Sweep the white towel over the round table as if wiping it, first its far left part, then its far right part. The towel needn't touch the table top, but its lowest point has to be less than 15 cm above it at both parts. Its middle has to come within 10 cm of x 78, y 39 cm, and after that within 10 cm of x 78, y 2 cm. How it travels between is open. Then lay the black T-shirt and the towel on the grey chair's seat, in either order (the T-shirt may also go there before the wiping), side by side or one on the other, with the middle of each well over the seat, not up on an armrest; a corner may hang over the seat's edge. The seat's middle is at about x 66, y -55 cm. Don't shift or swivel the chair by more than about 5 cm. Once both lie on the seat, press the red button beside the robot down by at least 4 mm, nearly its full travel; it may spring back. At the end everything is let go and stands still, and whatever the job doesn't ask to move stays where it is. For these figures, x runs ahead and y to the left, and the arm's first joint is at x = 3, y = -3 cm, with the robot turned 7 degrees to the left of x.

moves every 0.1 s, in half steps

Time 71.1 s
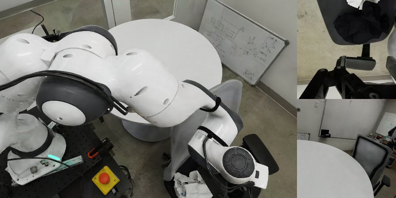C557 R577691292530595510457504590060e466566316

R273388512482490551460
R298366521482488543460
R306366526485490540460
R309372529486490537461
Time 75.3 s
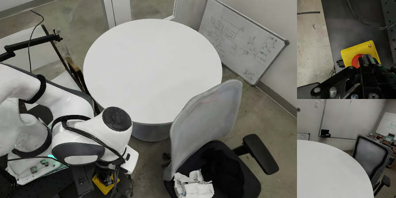C557 R457676286471594481454504589000e393529299

R501524488
R499522489
R500522491
R500522491
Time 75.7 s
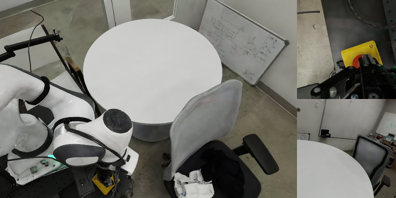C557 R457677286471594481454504589000e395529300

R500526491
R500532491
R500536491
R500540491
R498536492
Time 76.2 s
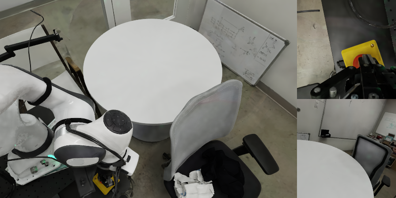C557 R458678285472594481454504589000e396529301

R498532492
R498532492
R498532492
R498532492
R498532492
R498532492
R498532492
R498532492
R498532492
R498532492
R498532492
R498532492
R497512495
R498490496
R500452500
R501414506
R513384529499498503540
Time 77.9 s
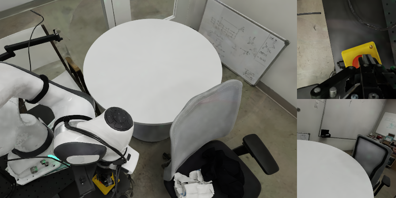C557 R458674286470593479453504588001e392529299

R524368553500500500540
R527378572503502501540
R524392584504504503540
R520416576503504505540
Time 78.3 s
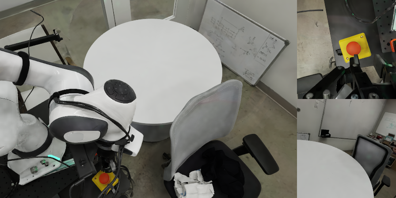C557 R462658294473594480452505588031e379532296

R514434565501502506540
R507456544499502507540
R502472529500504509540
R496482518500504509533
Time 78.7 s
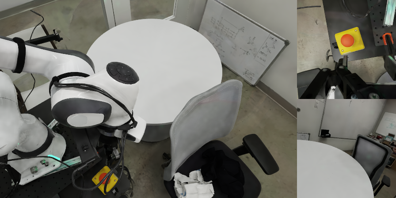C557 R464653299474594480452506587064e378532295

R496484514500504509525
R495486512500504509517
R495486512500504509509
R498488510501502506500
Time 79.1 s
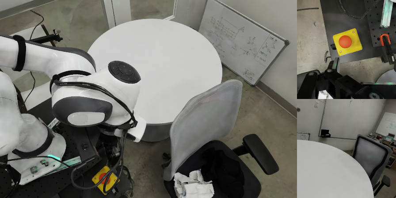C557 R463653300472594480453504588085e378532295

R501492506
R502498504
hold
hold
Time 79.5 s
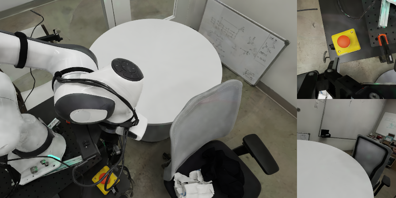C557 R464651301470593481453503588085e379532295

hold
hold
hold
hold
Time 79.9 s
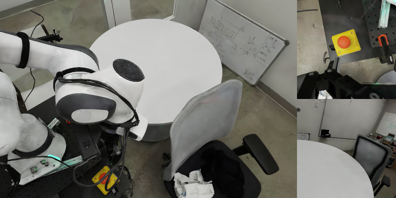C557 R463652301470593480453503588085e380532295

hold
hold
hold
hold
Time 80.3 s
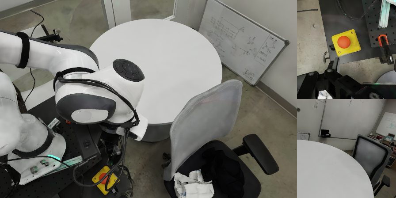C557 R463652301470593480453503588085e380532295

hold
hold
hold
hold
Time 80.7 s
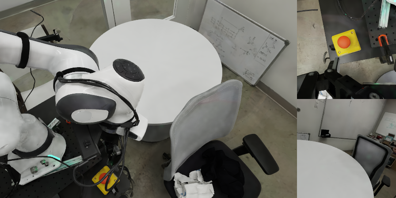C557 R463652301470593480453503588085e380532295

hold
hold
hold
hold
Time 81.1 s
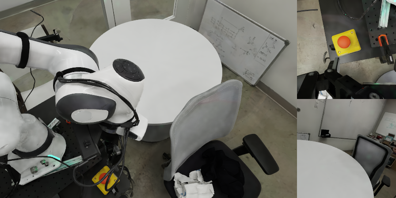C557 R463652301470593480453503588085e379532295

done
